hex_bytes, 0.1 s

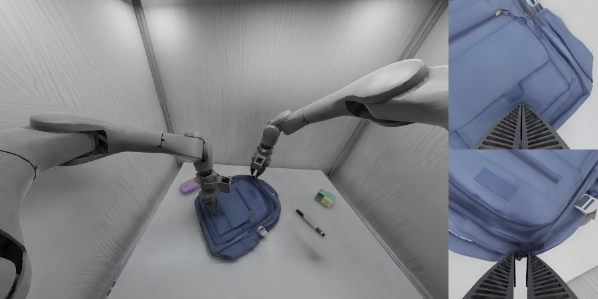R 190 563 571, -8 98 17, -85 -15 50, 18. L -46 590 347, 12 99 -10, -17 -8 -98, 0. Base. Camera 675, 0 55 83, 100 0 0

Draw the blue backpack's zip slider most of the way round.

8148558207EA7F974ED9E800800800800800800FFF800800800
